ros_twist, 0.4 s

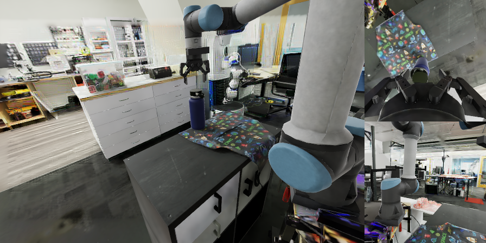R 507 -201 292, 3 -2 -100, 76 65 1, 85. Camera 185 485 448, 47 -77 -44, -87 -48 -9

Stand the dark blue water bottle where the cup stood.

twist: {linear: {x: 0.019, y: -0.045, z: -0.004}, angular: {x: 0.02, y: 0.02, z: -0.05}}
gripper: {position: 0.085}
